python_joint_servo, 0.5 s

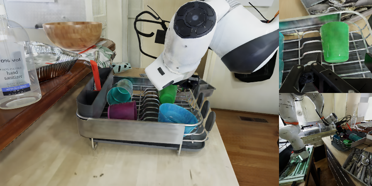R joints 5 12 17 -126 -58 115 -42, 542 42 144, 22 -70 -68, -97 -21 -9, 73. Camera 422 630 405, 33 -83 -44, -92 -39 4
arm.servo_j([0.096, 0.202, 0.294, -2.196, -1.012, 2.013, -0.727])
arm.gripper.move(0.073)

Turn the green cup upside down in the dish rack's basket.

arm.servo_j([0.097, 0.215, 0.294, -2.171, -1.031, 1.994, -0.758])
arm.gripper.move(0.074)
